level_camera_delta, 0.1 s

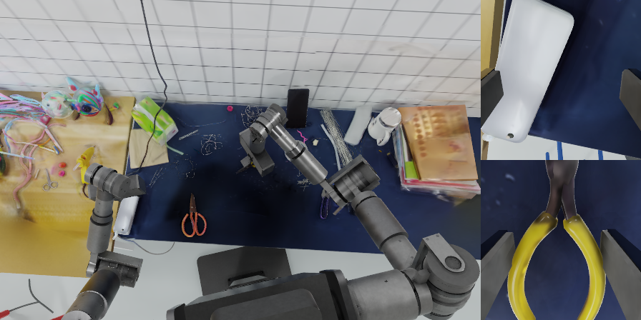R 54 1241 380, 1 100 0, -51 1 86, 42. L -378 1185 241, 0 100 0, 98 0 21, 61. Camera 1287, 0 95 30, 100 0 0

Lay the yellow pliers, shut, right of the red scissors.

R500499501501500501458 L500500500500500500499
